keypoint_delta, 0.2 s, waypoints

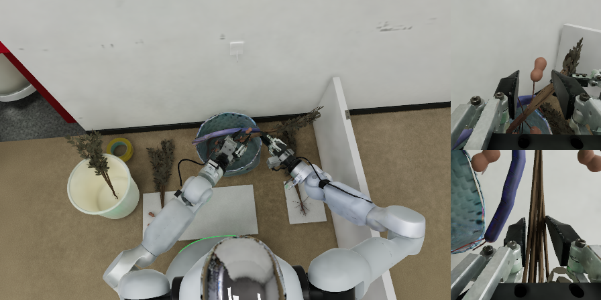R 124 1259 562, -67 2 74, 13 -98 14, 21. L 54 1190 535, 56 20 81, 82 2 -57, 35. Camera 1636, -2 93 37, 100 2 0

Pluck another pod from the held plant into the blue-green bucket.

R500500500503480503498521497 L517504517496499502504499497
